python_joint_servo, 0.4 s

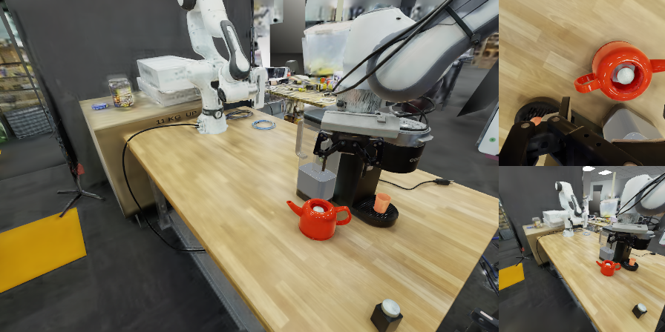R joints 25 13 -3 -123 2 136 68, 528 213 212, 0 1 -100, 76 65 0, 88. Camera 165 645 536, 78 -37 -50, -44 -90 -2
arm.servo_j([0.438, 0.232, -0.058, -2.140, 0.030, 2.376, 1.193])
arm.gripper.move(0.088)

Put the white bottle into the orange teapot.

arm.servo_j([0.439, 0.242, -0.059, -2.127, 0.027, 2.373, 1.208])
